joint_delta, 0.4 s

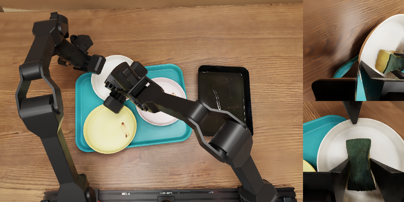R joints 48 131 85 1 2 -10, 392 169 32, 50 50 -71, 80 -59 14, 37. L joints 9 137 111 -68 20 32, 447 264 42, 0 -35 -94, -38 -87 32, 1. Camera 62 39 786, 33 1 -94, -2 -100 -2

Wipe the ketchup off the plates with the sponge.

R499376400476499507494 L500500500500500500499
